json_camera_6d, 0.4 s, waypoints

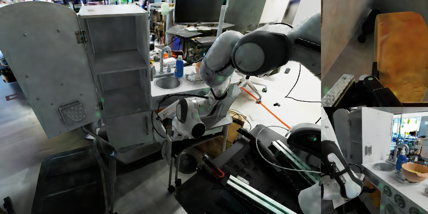R 33 57 1047, -38 -12 91, 80 -55 26, 49. Camera 744, -1 -81 -59
{"arm": {"position": [0.033, 0.057, 1.047], "rotation": [-0.469, -0.827, -0.310, 0.795, -0.548, 0.259], "gripper": 0.049}}

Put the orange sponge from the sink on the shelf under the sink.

{"arm": {"position": [0.032, 0.064, 1.048], "rotation": [-0.461, -0.834, -0.303, 0.792, -0.540, 0.284], "gripper": 0.008}}
